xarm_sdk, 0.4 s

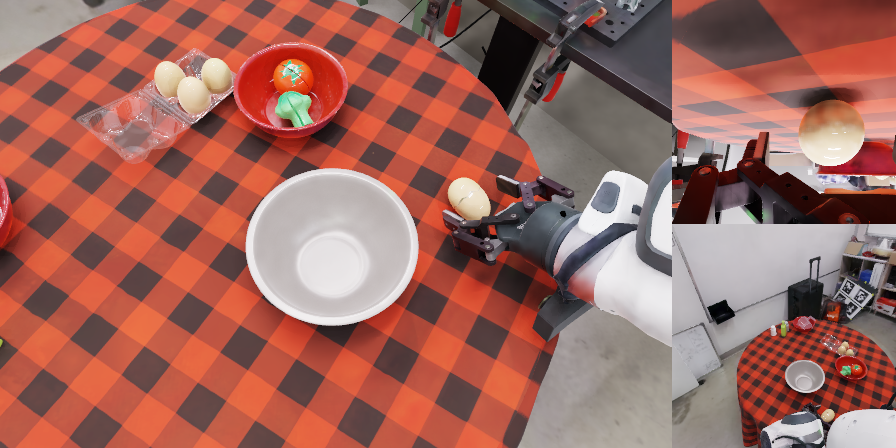R 429 147 30, -14 -82 -55, 99 -17 1, 88. Camera 786 261 599, -32 -32 -89, -73 69 1
arm.set_servo_cartesian([428.8, 146.9, 29.9, 179.3, 56.6, 79.8])
arm.set_gripper_position(846)

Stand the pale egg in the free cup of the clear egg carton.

arm.set_servo_cartesian([427.5, 147.9, 18.1, 180.5, 56.2, 81.1])
arm.set_gripper_position(840)
